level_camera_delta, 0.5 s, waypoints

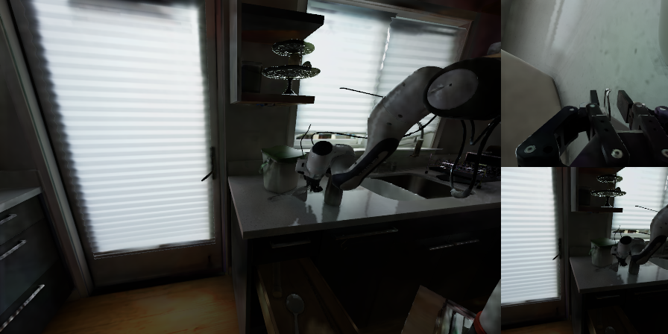R 329 373 882, 17 74 65, 42 55 -73, 30. Camera 436, 1 29 96, 100 -2 0

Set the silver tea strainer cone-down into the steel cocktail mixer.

R501504507502500501501
